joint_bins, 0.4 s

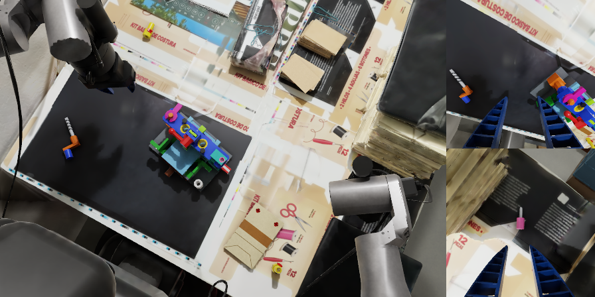R joints -62 -78 65 -86 -68 69 -6, 454 -461 80, 24 -31 -92, -80 -60 -1, 33. L joints -88 67 -72 -92 102 85 16, 407 203 167, -2 -9 -100, 50 -86 6, 46. Camera 229 -168 971, 19 10 -98, 44 -90 0

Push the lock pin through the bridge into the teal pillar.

129 135 130 140 135 125 132 82 128 128 128 128 128 128 128 115
